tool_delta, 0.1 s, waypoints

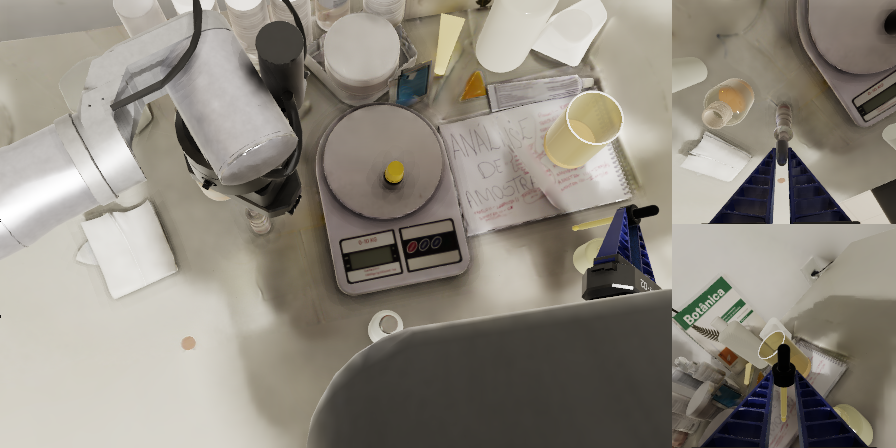R 313 741 169, 22 23 95, 73 60 -32, 22. L -96 778 201, -1 100 0, 89 1 -46, 14. Camera 895, 0 98 22, 100 0 0

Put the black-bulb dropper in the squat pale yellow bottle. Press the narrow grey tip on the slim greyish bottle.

R502509492523501475478 L501501501500501500486
